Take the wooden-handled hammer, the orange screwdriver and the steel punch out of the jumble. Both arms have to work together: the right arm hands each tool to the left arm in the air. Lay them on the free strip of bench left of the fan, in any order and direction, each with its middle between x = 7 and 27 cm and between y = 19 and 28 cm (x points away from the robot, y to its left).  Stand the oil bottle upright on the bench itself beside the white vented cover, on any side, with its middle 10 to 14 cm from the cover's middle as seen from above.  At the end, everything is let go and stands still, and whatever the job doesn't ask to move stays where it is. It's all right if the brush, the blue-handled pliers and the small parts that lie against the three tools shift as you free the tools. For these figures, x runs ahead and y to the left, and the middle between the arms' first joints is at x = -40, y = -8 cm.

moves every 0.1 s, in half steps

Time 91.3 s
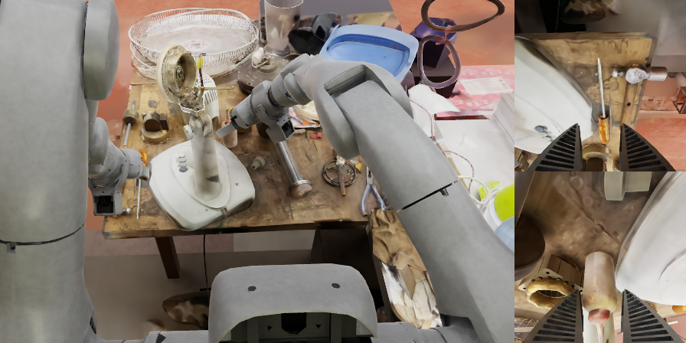C549 R484707460449576539440500420051e548594358 L434698409498584554400501495049e472557326

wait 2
R517494487
R531490476
R534484474
R544470483
R556460487
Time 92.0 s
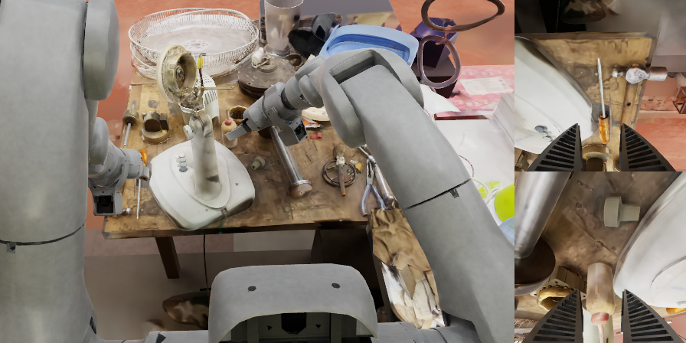C549 R491705455448577539440500420051e549587355 L434698409498584554400501495049e472557326

R540470496
R516486501
R502496500
hold
hold
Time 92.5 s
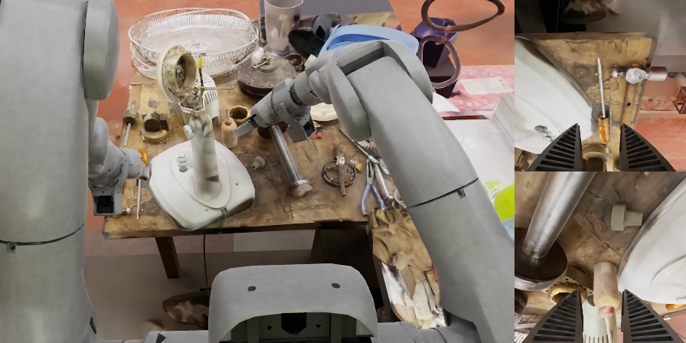C549 R495701455448576539440500420051e550583354 L434698409498584554400501495049e472557326

hold
hold
hold
hold
hold
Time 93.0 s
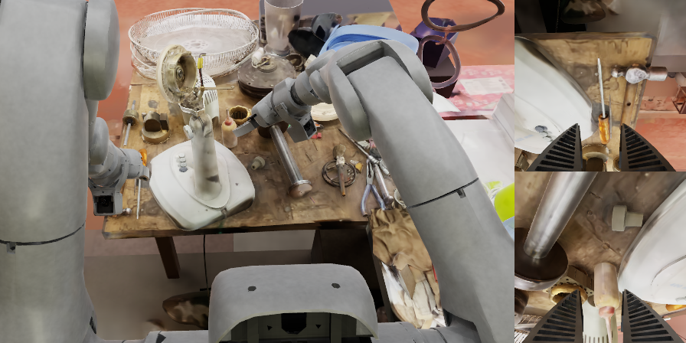C549 R496701455448576539440500420051e550583354 L434698409498584554400501495049e472557326

hold
hold
hold
hold
hold
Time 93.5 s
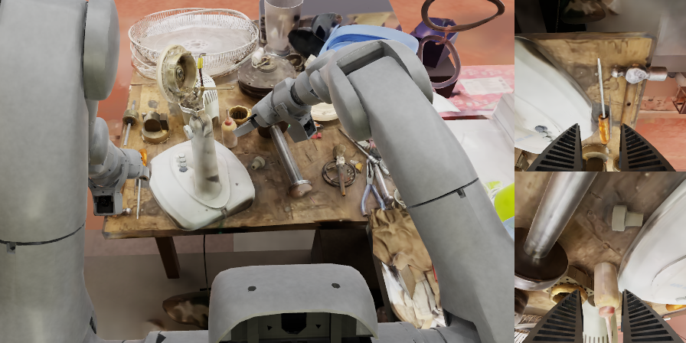C549 R496701455448576539440500420051e550583354 L434698409498584554400501495049e472557326

done
